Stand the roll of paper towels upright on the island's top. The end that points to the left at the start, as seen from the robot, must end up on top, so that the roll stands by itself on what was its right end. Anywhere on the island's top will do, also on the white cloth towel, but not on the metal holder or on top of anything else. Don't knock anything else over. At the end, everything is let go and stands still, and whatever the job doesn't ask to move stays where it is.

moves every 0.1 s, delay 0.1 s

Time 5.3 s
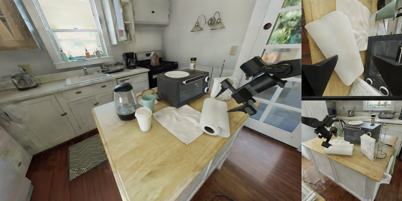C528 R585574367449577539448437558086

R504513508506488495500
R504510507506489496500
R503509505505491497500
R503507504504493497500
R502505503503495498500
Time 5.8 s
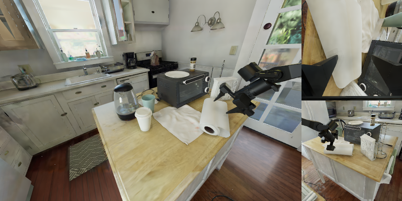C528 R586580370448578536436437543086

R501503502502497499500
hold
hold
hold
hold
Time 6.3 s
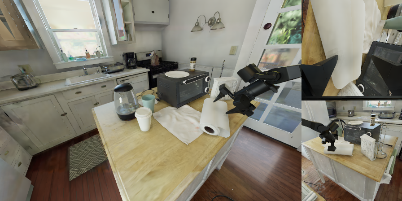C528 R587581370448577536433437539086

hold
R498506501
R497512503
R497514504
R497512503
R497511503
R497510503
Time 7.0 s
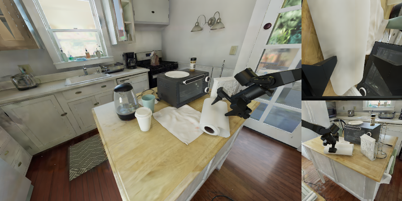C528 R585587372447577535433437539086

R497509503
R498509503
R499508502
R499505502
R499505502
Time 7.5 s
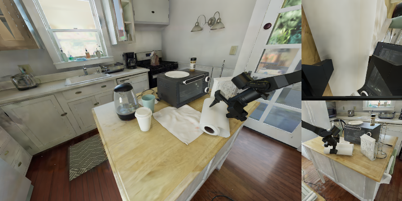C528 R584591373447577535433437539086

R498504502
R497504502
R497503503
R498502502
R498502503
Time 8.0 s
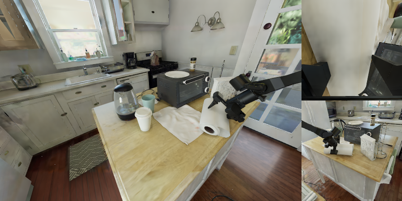C528 R583593373448577535433437539086

R498504502
R498504502
R498503502
R498503502
R498503503
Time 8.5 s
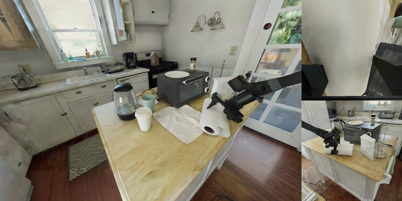C528 R582594374447577535433437539086

R498504502
R497503501
R499503501
R500502500
hold
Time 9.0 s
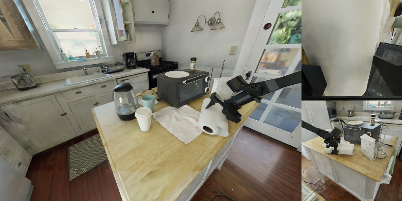C528 R581595375447577536433436539086

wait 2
R500501500499501500484
R500501500499501500484
R500501500500500500486
R501501500500500500487
R500498499500500500487
R500495500500500500487
R500491500
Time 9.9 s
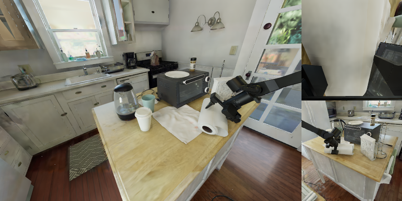C528 R581595375448577536433437539083

R500486501
R500489502
R500493502
R499496501
R499496501
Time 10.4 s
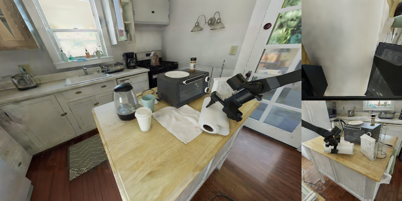C528 R581593375448578535433438540083

R499496501
R499497502
R499498501
R499497501
hold
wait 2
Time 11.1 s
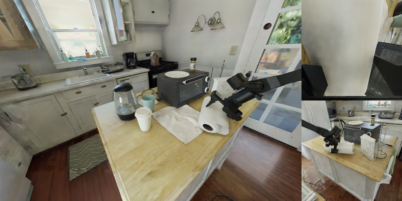C528 R581592375448578535433437540083

hold
R501496500499504503490
R501492501498509507490
R500487501497512511490
R500485503498514512490
R501483504498515513490
R502483506498515513490
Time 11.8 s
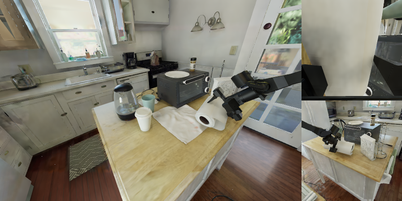C528 R581585376444570545454429553083

R502485506497514514490
R502485507498514514490
R502486507498513514490
R503485508498512515490
R503486509498512516490
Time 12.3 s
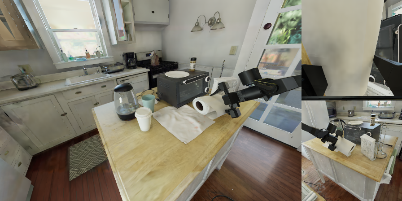C528 R582578380441557557487424563083

R503486510498512516490
R504486510498511516490
R504486509498510516490
R503486510498510517490
R503487510498509517490
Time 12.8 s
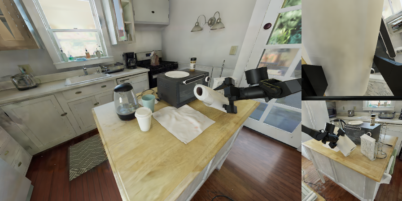C528 R584571385440542568522427565083

R504488510497508518490
R503489510497508518490
R505491511496508518490
R503491511496507518490
R503492511496506518490
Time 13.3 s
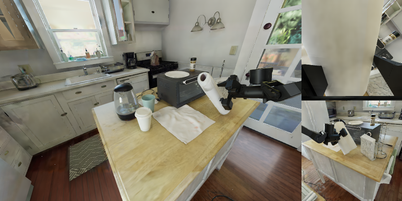C528 R586565391440527575552442562083

R503493510496505518490
R503495508496506515490
R503497507497506511490
R502498505498505508490
R502499504498505507490
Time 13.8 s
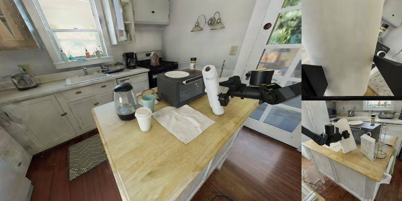C528 R587563395443517580570459558083

R501499504498505508490
R502499505498506508490
R502500504497507509490
R502500503497506507490
R501500504497506508490
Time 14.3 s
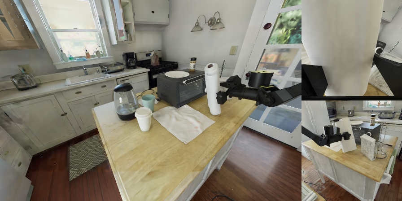C528 R588562397450512586581472551083

R502501504497507511490
R502502504497507510490
R501501503497508512490
R502502504496510514490
R502502503496510514490
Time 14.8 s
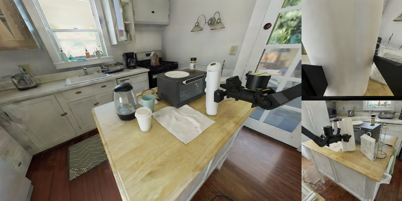C528 R589563399460508591591491540083

R501502501497509512490
R500502500499505506490
hold
hold
hold
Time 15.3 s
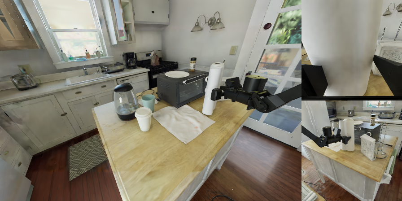C528 R590564399468506594595501533083

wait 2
R500502500
R500503501
R500504500
R500505500
R501505500
R500505500
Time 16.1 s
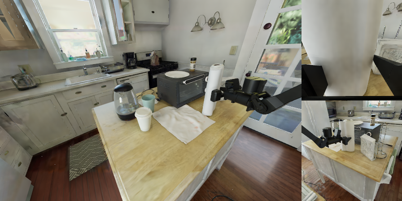C528 R590566399467507594595501533083

R500505500
R500505500
R501505501
R500505500
R499504499
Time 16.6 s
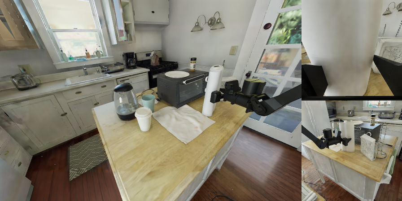C528 R590567399467506594595501533083

R501505500
R500506500
R500507500
R500500500
R500500500500500500490
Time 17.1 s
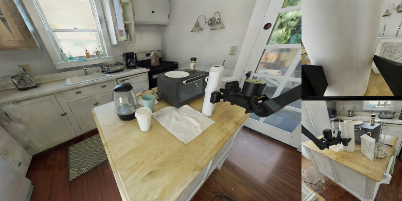C528 R590567399467504594595501533083

hold
R500503500
R500503500
R500502500500500500514
hold
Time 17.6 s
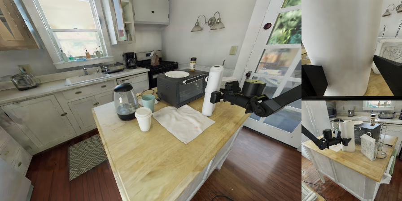C528 R590567399467504594595501533083

R501505499
R500508499
R501511497
R501510496
R502506492
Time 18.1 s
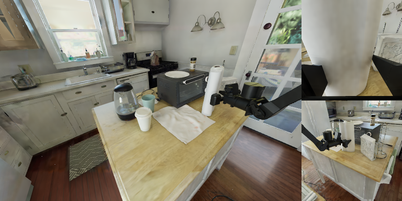C528 R590572398468505594595501532086

R501503488
R501502489
R501496490
R502493488
R503492486
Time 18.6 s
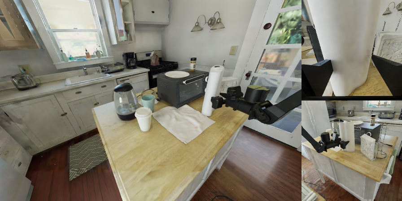C528 R591572392467505594594501533086

R503493486
R503493487
R504493488
R507480477
R511469466
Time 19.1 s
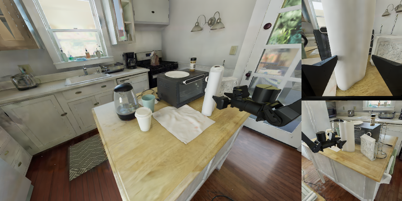C528 R593567384467505594594501533086

R512458465
R512455470
R506473483
R502491494
hold
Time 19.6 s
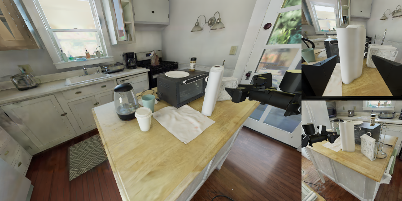C528 R596552373467505594594501533086

hold
hold
hold
hold
hold
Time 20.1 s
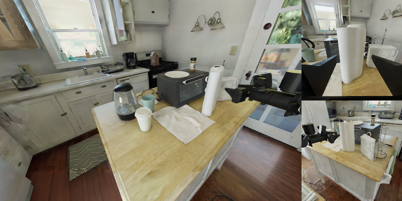C528 R596552373467504594594501533086

hold
hold
hold
hold
hold
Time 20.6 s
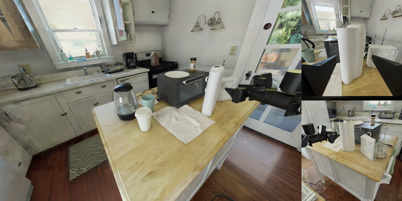C528 R596552373467504594594501533086

hold
hold
hold
hold
hold
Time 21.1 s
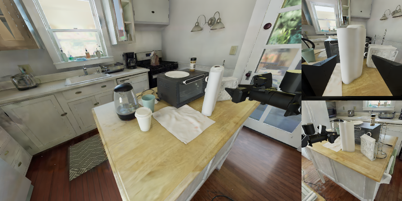C528 R596552373467504594594501533086

done
